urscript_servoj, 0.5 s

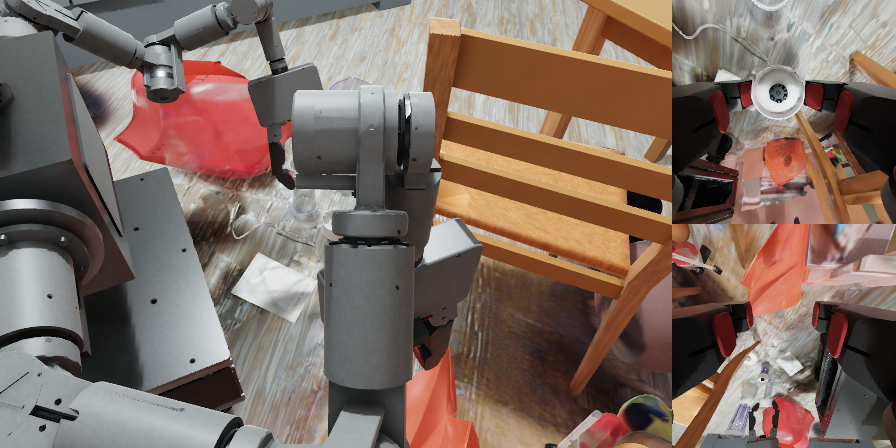R joints 4 51 42 -98 -79 -134 -25, 387 -410 481, 2 0 -100, -100 2 -2, 106. L joints -131 -77 118 -83 -50 97 -112, 531 248 242, 9 -43 -90, 96 -20 19, 57. Camera 190 -667 1179, 27 60 -76, 91 -41 0
servoj([0.0763, 0.8835, 0.7403, -1.7088, -1.3820, -2.3325, -0.4419]) # right
rq_move(0) # right
servoj([-2.2839, -1.3444, 2.0510, -1.4546, -0.8693, 1.6896, -1.9491]) # left
rq_move(118) # left

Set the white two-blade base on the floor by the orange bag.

servoj([-1.9390, -1.4183, 1.9576, -1.5431, -1.2433, 1.4321, -1.7537]) # left
rq_move(145) # left
